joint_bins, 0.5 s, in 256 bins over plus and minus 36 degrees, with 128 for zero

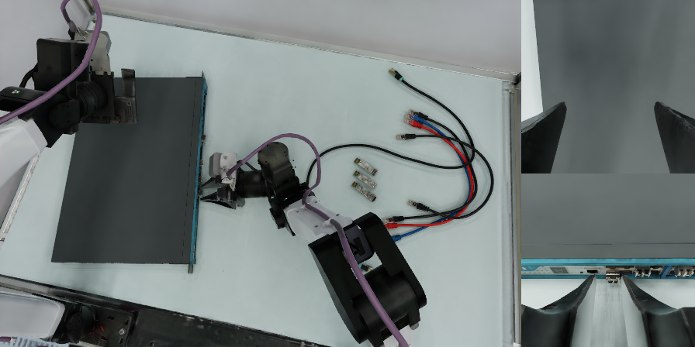R joints 38 134 71 41 -62 -18, 309 122 36, -20 96 -18, 98 20 -3, 27. L joints -1 99 75 -29 -13 -4, 425 340 137, 60 21 -78, 19 -97 -12, 88. Camera 155 -39 752, 29 7 -95, 20 -98 -1

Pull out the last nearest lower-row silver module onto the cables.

128 128 128 128 128 128 78 128 128 128 128 128 128 255
